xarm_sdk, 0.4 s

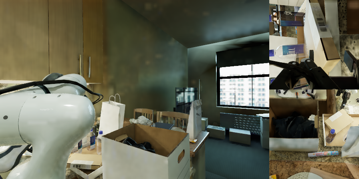R 271 469 61, 88 -31 -36, -36 7 -93, 58. Camera -106 -354 514, 80 59 0, 59 -80 -1
arm.set_servo_cartesian([270.6, 468.9, 61.0, -111.2, -2.7, -108.5])
arm.set_gripper_position(561)

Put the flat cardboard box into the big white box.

arm.set_servo_cartesian([289.5, 467.3, 54.2, -111.8, -3.2, -106.2])
arm.set_gripper_position(563)
